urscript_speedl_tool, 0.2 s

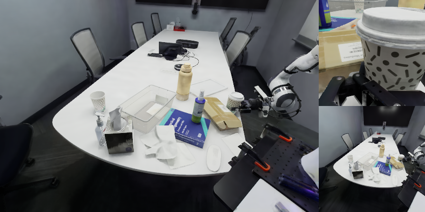R 475 552 809, -98 17 11, 11 0 99, 78. Camera 597, 3 58 81, 100 -4 0

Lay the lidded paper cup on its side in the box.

speedl(in_tool([0.086, 0.001, -0.017, 0.00, 0.00, 0.00]), a=5)
rq_move(30)
